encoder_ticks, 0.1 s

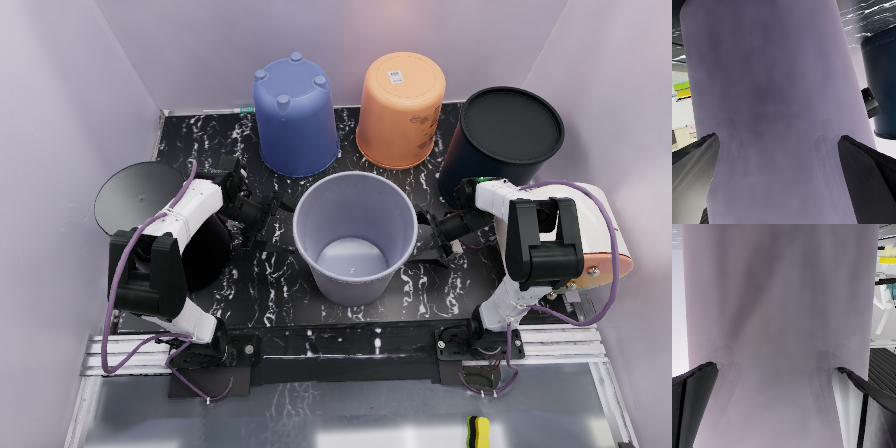R joints 2 99 52 -63 -58 69, 216 -141 121, -18 84 -51, -98 -21 1, 86. L joints -10 91 62 -58 44 -79, 239 119 147, -8 -69 -71, 93 -31 20, 87. Camera -160 20 937, 47 0 -88, -2 -100 -1
2067,3170,2640,1334,1386,2834,86,1929,3084,2752,1386,2551,1147,87

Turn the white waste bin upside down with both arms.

2067,3170,2640,1334,1386,2834,86,1935,3071,2662,1448,2640,1083,88
